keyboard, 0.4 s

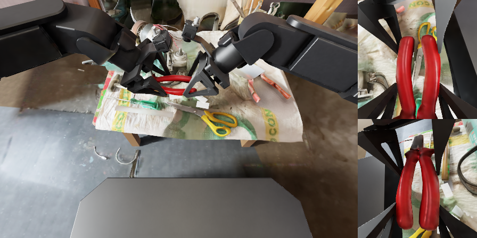R 24 299 266, -68 73 -6, 14 21 97, 57. L -39 299 276, 66 75 0, -14 12 -98, 57. Base. Camera 431, -1 87 50, 100 1 0

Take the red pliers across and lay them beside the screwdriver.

R> a1 s2 z20 L> x40
